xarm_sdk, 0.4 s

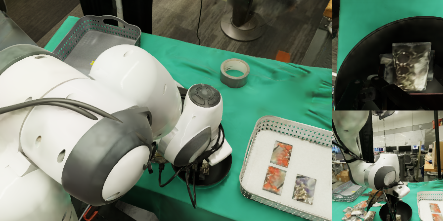R 418 -44 27, 1 -1 -100, 90 43 0, 70. Camera 10 -227 961, 45 32 -83, 58 -82 0
arm.set_servo_cartesian([417.9, -44.2, 27.0, 179.9, 0.5, 115.2])
arm.set_gripper_position(744)

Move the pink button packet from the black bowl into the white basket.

arm.set_servo_cartesian([417.8, -44.0, 27.2, 179.9, 0.5, 115.1])
arm.set_gripper_position(340)
